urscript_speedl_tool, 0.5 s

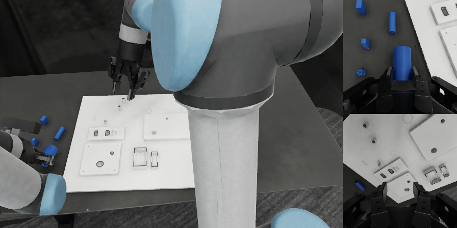R -140 570 616, -23 91 -36, 84 0 -54, 46. L -369 687 452, 10 90 42, 98 0 -22, 31. Camera 726, 0 74 68, 100 0 0

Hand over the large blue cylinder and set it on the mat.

speedl(in_tool([0.000, 0.000, 0.000, 0.00, 0.00, 0.00]), a=5) # right
rq_move(118) # right
speedl(in_tool([-0.009, -0.001, 0.019, 0.00, 0.00, 0.00]), a=5) # left
rq_move(255) # left
